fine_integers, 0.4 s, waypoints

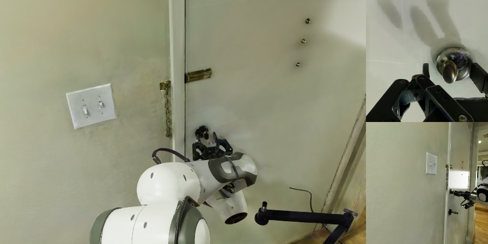R 721 -388 376, 99 -14 7, 14 99 0, 54. Camera -130 -3 1146, 75 -26 -60, -33 -94 0
72123,-38750,37584,1042,14983,-1103,5429

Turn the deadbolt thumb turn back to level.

72116,-38658,37556,986,15014,-1045,5037
